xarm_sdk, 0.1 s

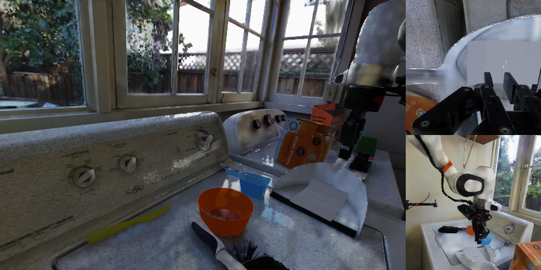R 516 75 143, 2 3 -100, -14 99 3, 21. Camera 345 668 300, 78 -57 -26, -58 -81 7
arm.set_servo_cartesian([516.1, 75.3, 143.0, 178.4, 1.6, -171.9])
arm.set_gripper_position(206)

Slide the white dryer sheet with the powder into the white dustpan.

arm.set_servo_cartesian([514.1, 70.9, 140.9, 180.2, -0.1, -172.3])
arm.set_gripper_position(207)
